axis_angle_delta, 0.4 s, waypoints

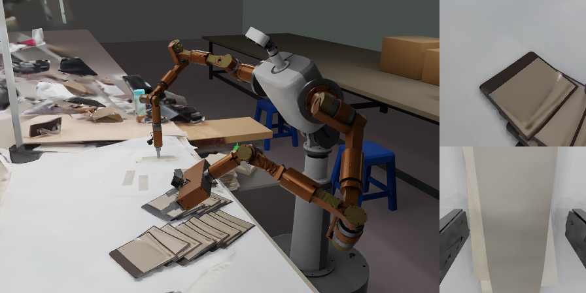R 603 -572 33, 0 0 -100, -19 -98 0, 52. L 791 404 253, 71 -38 -59, -39 -91 12, 84. Base. Head -7 57. Camera 1064 1571 862, -33 -88 -34, -94 35 0

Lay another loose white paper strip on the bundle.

right position: 0.0 0.0 3.5; rotation: -0.43 -0.19 0.88 0.1; gripper: 5.3
left position: 0.0 0.0 0.0; rotation: -0.34 -0.94 -0.05 0.1; gripper: 8.3
base: 0.0 0.0 0.0
